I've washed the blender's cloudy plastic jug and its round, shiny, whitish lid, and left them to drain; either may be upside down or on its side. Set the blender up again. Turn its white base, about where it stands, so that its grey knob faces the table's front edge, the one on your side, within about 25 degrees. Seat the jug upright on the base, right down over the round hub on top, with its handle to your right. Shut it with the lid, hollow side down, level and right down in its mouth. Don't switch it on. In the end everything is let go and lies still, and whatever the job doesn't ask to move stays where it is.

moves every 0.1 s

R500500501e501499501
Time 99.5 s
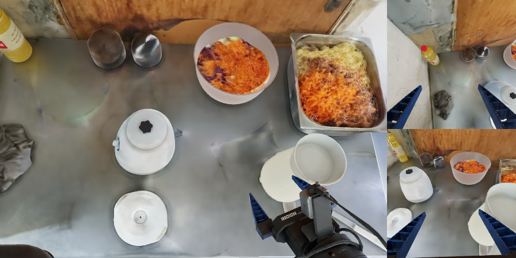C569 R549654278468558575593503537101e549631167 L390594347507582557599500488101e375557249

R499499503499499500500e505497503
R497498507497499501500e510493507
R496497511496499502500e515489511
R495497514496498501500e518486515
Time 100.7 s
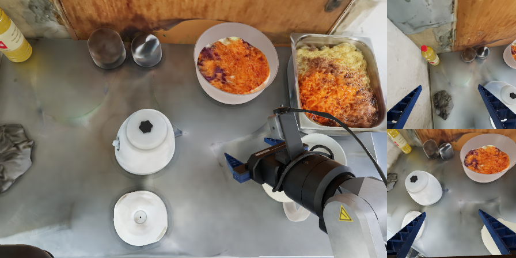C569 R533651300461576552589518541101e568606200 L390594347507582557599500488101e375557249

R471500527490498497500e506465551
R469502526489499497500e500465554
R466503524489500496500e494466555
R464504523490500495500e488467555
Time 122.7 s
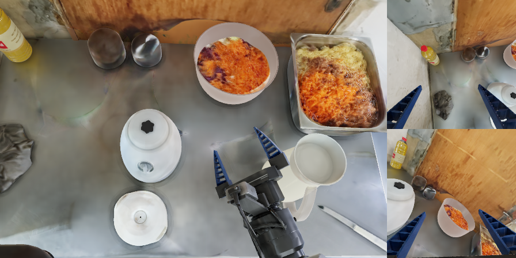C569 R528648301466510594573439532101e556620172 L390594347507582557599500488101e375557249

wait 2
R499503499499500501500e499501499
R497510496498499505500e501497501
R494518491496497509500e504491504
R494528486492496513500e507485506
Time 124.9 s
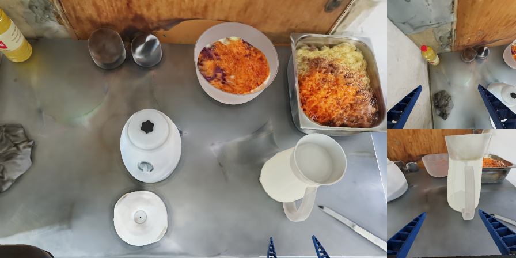C569 R568685252495535594600500505101e566596195 L390594347507582557599500488101e375557249

hold
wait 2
R503506502500500500493
R506511503500500500493
R507511505501500500495
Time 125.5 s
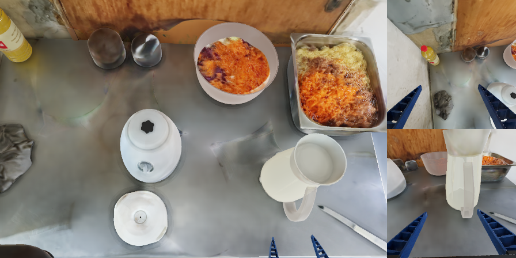C569 R570688252495535593600500506095e566598193 L390594347507582557599500488101e375557249

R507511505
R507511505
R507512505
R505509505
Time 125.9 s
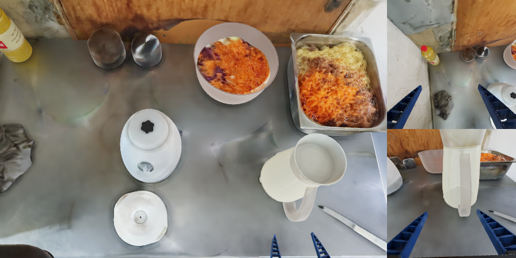C569 R572693254495535594600499506094e566603190 L390594347507582557599500488101e375557249

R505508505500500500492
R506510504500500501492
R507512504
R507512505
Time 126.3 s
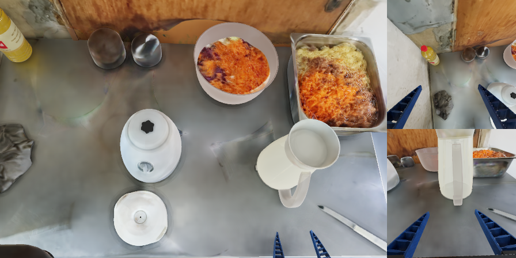C569 R575697255494535593600500506087e565608188 L390594347507582557599500488101e375557249

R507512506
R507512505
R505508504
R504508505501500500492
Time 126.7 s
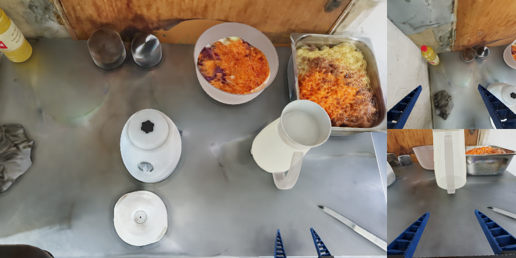C569 R577702257494535594600500506085e565613187 L390594347507582557599500488101e375557249

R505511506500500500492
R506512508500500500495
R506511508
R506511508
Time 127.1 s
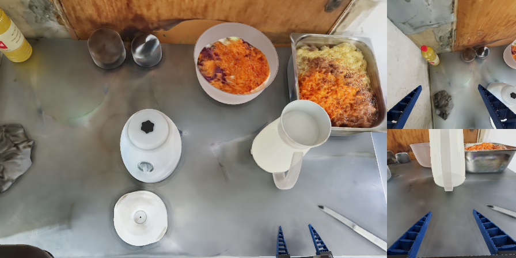C569 R579707259494535593600500506079e565618187 L390594347507582557599500488101e375557249

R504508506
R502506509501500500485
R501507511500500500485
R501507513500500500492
